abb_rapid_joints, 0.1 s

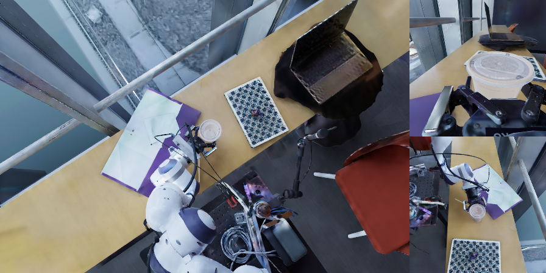R joints 19 69 -19 -96 -82 117 -19, 595 -221 78, 20 -96 -19, -98 -20 3, 87. Camera 425 -52 1430, 12 -10 -99, -54 -84 1
MoveAbsJ [19.1,69.2,-19.4,-96.0,-81.7,117.3,-19.2], vmax, fine, tool0;
g_MoveTo 86.9;

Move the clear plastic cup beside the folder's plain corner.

MoveAbsJ [21.6,69.8,-20.5,-96.3,-80.8,112.0,-17.3], vmax, fine, tool0;
g_MoveTo 87.2;
